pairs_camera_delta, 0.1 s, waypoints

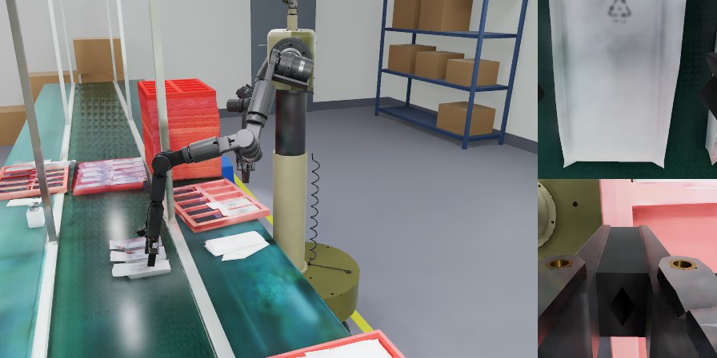R -107 4 2188, -3 100 6, -89 0 -46, 0. L -405 273 1621, -18 94 28, -33 -32 89, 74. Base. Camera 849, 0 -94 -34

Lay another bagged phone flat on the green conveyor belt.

R: position x=-1 y=+0 z=-1 rotation rx=-0.2 ry=+0.0 rz=+0.1 | L: position x=+3 y=-23 z=+1 rotation rx=-0.1 ry=-0.1 rz=+0.8 grip=+2 | base forward=+0 left=+0 turn_left=+0.0
